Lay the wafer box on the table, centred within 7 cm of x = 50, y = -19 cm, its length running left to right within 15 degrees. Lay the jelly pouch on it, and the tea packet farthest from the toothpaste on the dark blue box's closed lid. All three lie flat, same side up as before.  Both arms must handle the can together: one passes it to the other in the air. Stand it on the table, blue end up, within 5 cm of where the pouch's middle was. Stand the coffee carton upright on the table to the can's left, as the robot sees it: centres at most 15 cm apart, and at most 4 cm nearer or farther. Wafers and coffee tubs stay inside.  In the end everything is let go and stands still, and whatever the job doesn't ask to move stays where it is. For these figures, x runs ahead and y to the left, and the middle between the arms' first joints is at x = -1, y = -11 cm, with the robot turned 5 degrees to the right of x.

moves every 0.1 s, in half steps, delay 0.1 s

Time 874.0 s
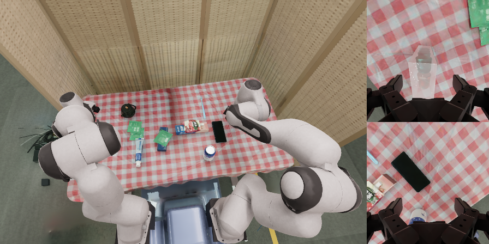C561 R574741384499600501584501445085e592632274 L372763381501600498596498472082e428634303

L487514508502502502460
L487514506502502502460
L491510507500502502460
L493506505500500502460
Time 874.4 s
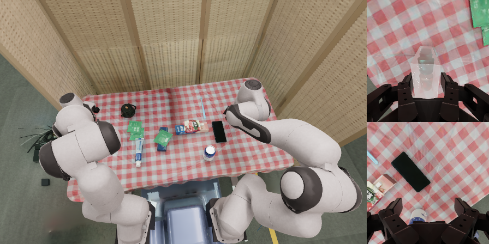C561 R574741384499600501584501445085e592632274 L371765382500600499596499471039e428634304

L497500506500500502466
L499500504500500500469
L499500504500500500469
L500500502500500500469
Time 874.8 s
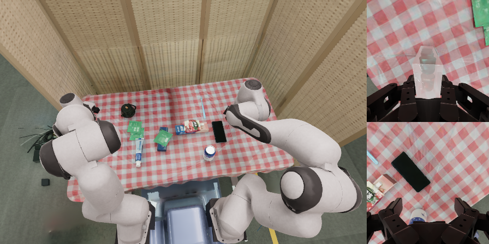C561 R574741384499600501584501445085e592632274 L371765382500600499596500471032e428635304

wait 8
L500494500
L500488500
L504470499
L507454497
L530432490
L553412482
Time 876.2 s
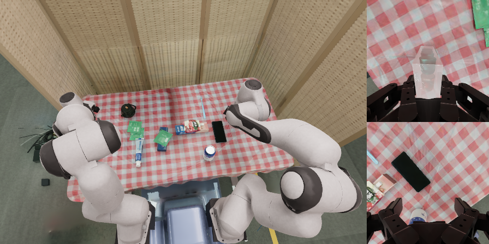C561 R574741384499600501584501445085e592632274 L370764383499600499596500470032e428634303

L595406472
L629408461
L662426446
L682440436
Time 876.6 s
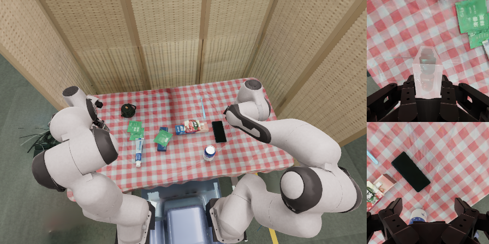C561 R574741384499600501584501445085e592632275 L381753384499600498595501470032e428630293

L691454430
L691462428
L687470427
L683474429
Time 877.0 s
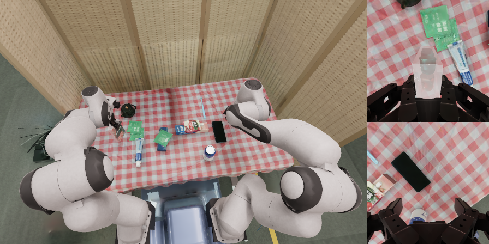C561 R574741384499600501584501445085e592632275 L404748379500600498595499470032e428627279

L678478430
L674480431
L672484431
L672486433
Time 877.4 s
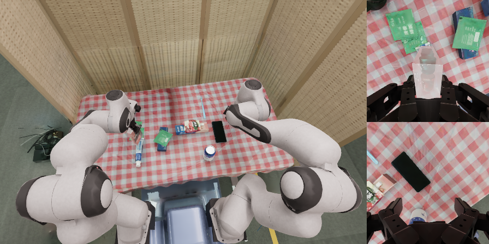C561 R574741384499600501584501445085e592632275 L435746372501600498595499470031e430627268

L672490435
L671492437
L671496439
L669498441
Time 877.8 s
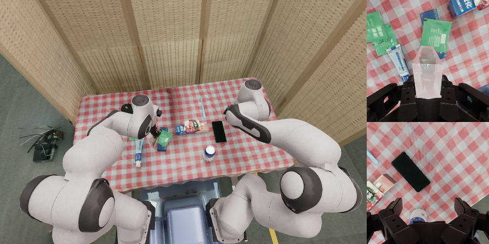C561 R574741384499600501584501445085e592632275 L462746365500600498595500469031e432627265

L668504445
L667512452
L665522462
L665532468
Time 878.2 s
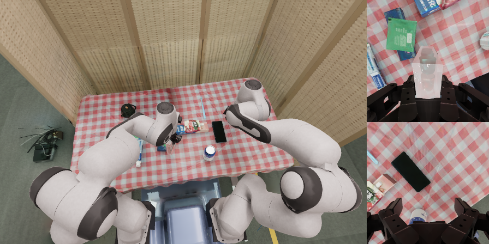C561 R574741384499600501584501445085e592632275 L484747357500600498595499469031e435627266

L645548475
L628560481
L593568490
L563568495
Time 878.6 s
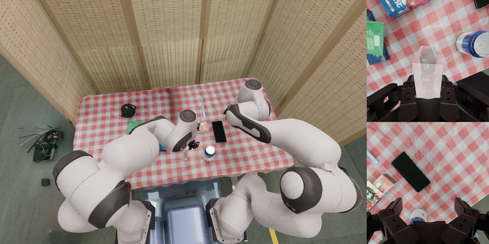C561 R574741384499600501584501445085e592632275 L509754351500600499595499469031e444627275

L534556503
L515542506
L507526507
L503512507506498503490
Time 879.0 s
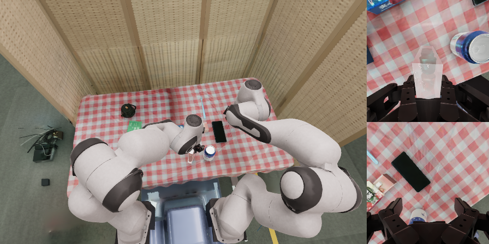C561 R574741384499600501584501445085e592632275 L514763350501600497595498470031e450629284

L503504507506498503490
L501498506506498503490
L501498506506498503490
L499498506506498503490
L499498506506500503490
L499498506506500503490
L499498506506500503490
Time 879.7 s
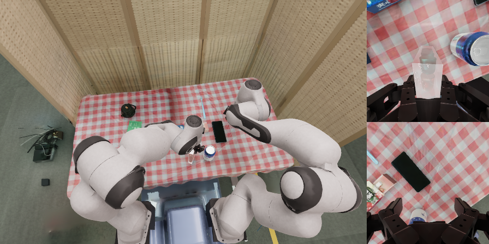C561 R574741384499600501584501445085e592632275 L515765351501600496596498471031e451629286

L499496504506500503490
L500496502
hold
hold
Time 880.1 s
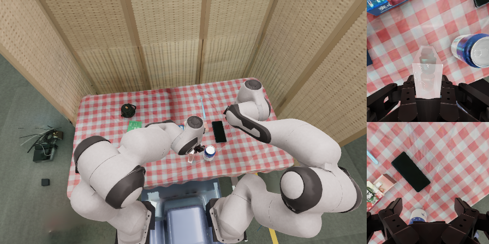C561 R574741384499600501584501445085e592632275 L515765351500600498596500471031e451629286

L498496500
L496496501
L498496500
L498496500
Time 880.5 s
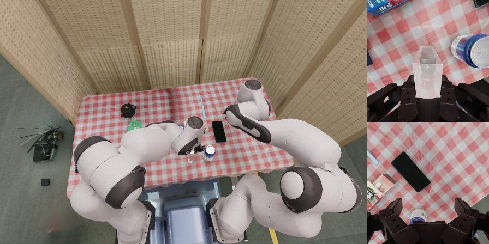C561 R574741384499600501584501445085e592632275 L515765351500600499596500471031e451629286

hold
hold
hold
hold
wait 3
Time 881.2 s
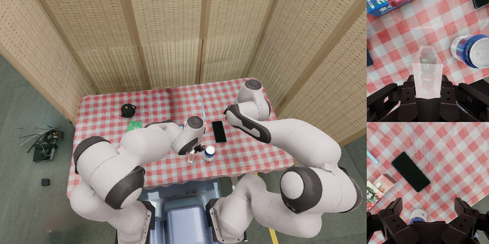C561 R574741384499600501584501445085e592632275 L515765352500600499596500471031e451629285

L496502497
L496502497
L496502497
L496502497
L496502497
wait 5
L500498502500500500540
L502498502500500500540
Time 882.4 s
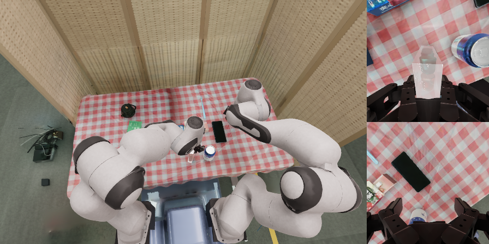C561 R574741384499600501584501445085e592632275 L515765351500600499596500471031e451629285

L502498502500500500540
L502500502500500500540
L502496502498500502536
L502490502498500502527
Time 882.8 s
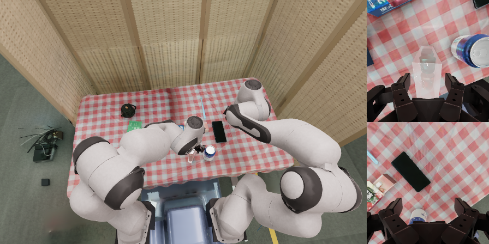C561 R574741384499600501584501445085e592632275 L515764351500600499596500471062e451629285

L502474502498500502518
L502458502498500500509
L498434502
L492416499
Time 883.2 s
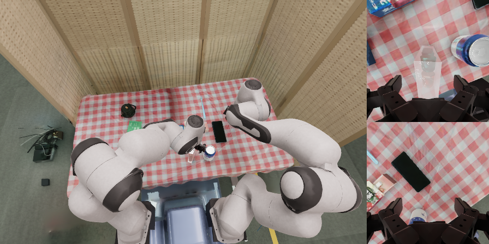C561 R574741384499600501584501445085e592632275 L514761352499600499596500471085e450629283

L477402494
L465394491
L453400489
L448410486
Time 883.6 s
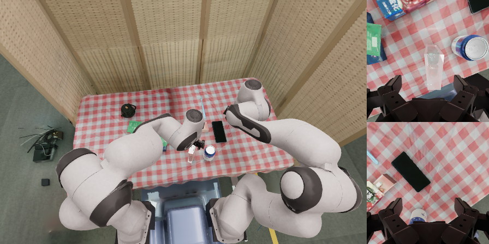C561 R574741384499600501584501445085e592632275 L511748352498600500596502471085e444627274

L455434487
L466456485
L482480485
L492494487
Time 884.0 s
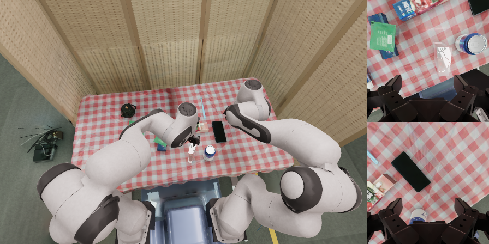C561 R574741384499600501584501445085e592632275 L504737352498600501596502471085e437627265

L500502488
L501506490
L501504492
L503504492
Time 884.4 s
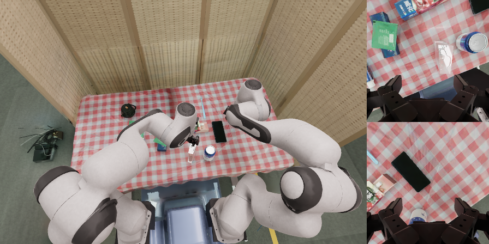C561 R574741384499600501584501445085e592632275 L504737351499600500596502471085e436627264

L503504494
L501502496
hold
hold
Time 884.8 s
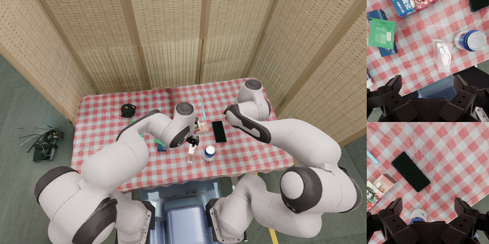C561 R574741384499600501584501445085e592632275 L504737350500600498596499471085e436627264

hold
hold
hold
hold
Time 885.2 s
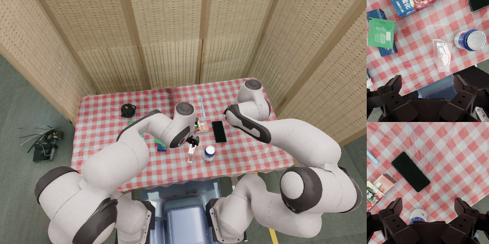C561 R574741384499600501584501445085e592632275 L504737350500600498596499470085e437627264

hold
hold
hold
hold
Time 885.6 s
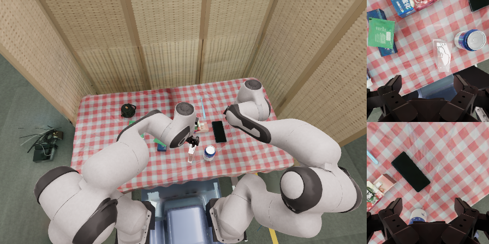C561 R574741384499600501584501445085e592632275 L504737350500600498596499471085e437627263

hold
hold
hold
hold
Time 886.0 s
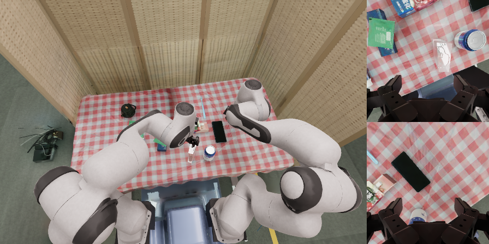C561 R574741384499600501584501445085e592632275 L504737350500600498596499471085e437627263

hold
hold
hold
hold
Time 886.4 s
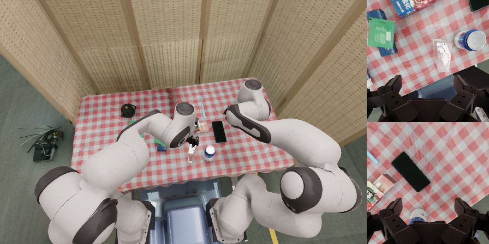C561 R574741384499600501584501445085e592632275 L504737350500600498596499471085e437627263

done
